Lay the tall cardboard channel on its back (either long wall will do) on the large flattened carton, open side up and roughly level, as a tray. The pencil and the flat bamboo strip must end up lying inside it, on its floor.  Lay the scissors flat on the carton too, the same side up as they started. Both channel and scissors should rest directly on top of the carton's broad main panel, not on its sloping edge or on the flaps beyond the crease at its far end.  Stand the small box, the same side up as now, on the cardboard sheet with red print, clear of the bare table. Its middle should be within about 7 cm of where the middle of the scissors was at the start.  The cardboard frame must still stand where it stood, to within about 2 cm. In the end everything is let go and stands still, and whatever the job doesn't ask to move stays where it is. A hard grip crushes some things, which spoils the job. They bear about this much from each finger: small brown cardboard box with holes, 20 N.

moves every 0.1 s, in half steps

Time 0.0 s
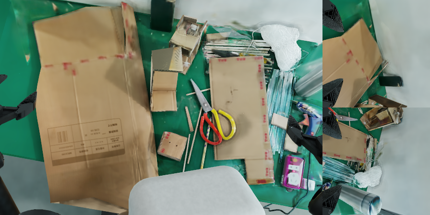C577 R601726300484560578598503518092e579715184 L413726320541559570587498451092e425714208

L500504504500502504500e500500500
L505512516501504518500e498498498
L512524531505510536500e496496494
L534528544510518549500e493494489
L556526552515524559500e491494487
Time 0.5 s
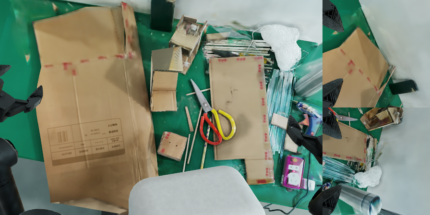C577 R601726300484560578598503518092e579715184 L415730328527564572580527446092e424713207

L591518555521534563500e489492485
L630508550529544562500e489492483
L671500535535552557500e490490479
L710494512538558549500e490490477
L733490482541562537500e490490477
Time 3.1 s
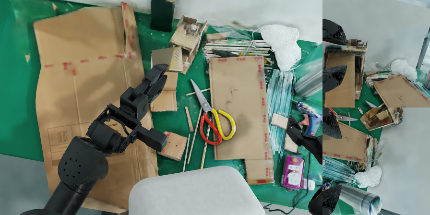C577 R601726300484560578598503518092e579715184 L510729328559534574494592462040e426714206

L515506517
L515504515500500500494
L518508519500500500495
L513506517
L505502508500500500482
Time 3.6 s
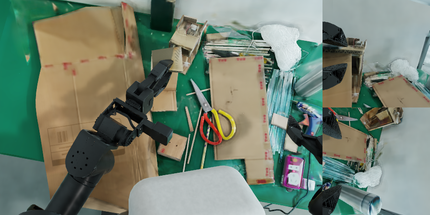C577 R601726300484560578598503518092e579715184 L513731332559534574494592462032e429716210

L502498502500500500483
L502498502500500500487
L502498502500500500495
hold
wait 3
L500502496500500500494
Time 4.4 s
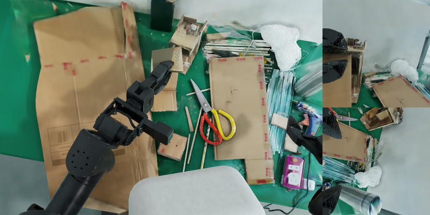C577 R601726300484560578598503518092e579715184 L513730332559534574494592462018e429716211

L498502494500500500494
L497500490500500500492
L495502488498500500494
L493502487498500500494e481492493
L491500485500500500495e481492491
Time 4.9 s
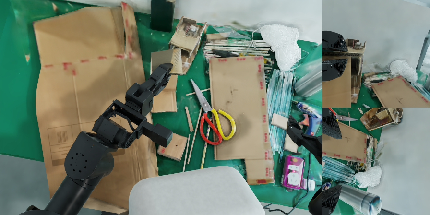C577 R601726300484560578598503518092e579715184 L513730330559533574495593462013e428715209

L492494481500500500487
L494488480498500500487
L491468483488498499488
L488454481478496498490
L493428489471494494490
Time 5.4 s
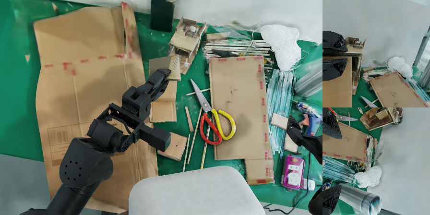C577 R601726300484560578598503518092e579715184 L511725324558544569495586450012e428715209

L496416494467494493490
L460408503469494490490
L424412506469492490490e486500573
L401418512469490494490e471492587
L402418510470494496490
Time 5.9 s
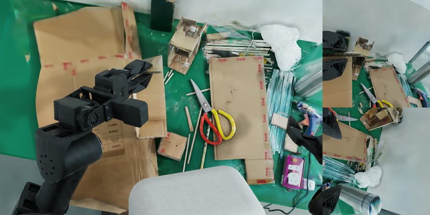C577 R601726300484560578598503518092e579715184 L497707322558562553502563423012e429716224

L401420512469492494490
L399418514469490494490
L437448515486494497490e449462566
L477474516e460476521
L494498500
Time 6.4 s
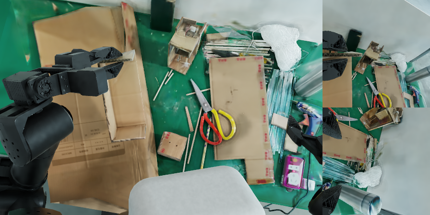C577 R601726300484560578598503518092e579715184 L482696324558568544507550414012e422710240

hold
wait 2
L496512502498500502490e494498498
L485546507491502507490e479494492
L465592511479506512490e462486481
L443628511471508512490e446478474
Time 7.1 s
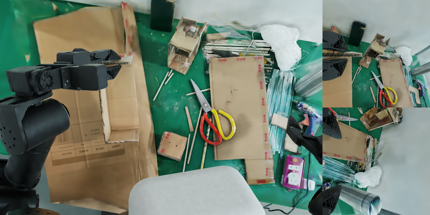C577 R601726300484560578598503518092e579715184 L478708325556575535501542409012e417708238

L418650504467506511490e435468467
L397656496462502507490e429460465
L381646489464498501490e427450470
L369624486468492497490e430444471
L365598487473486494490e436442475
